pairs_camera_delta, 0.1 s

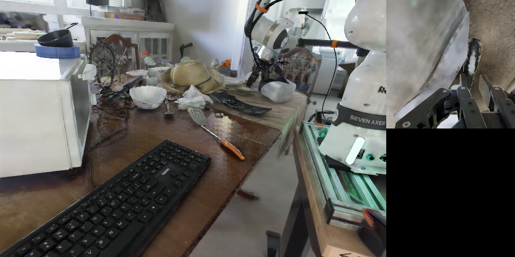R 269 -197 1150, -40 78 48, -38 34 -86, 22. Camera 308, 7 -91 -41

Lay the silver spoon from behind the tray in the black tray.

position x=-3 y=+3 z=+7 rotation rx=+1.6 ry=-0.2 rz=+0.4 grip=-1
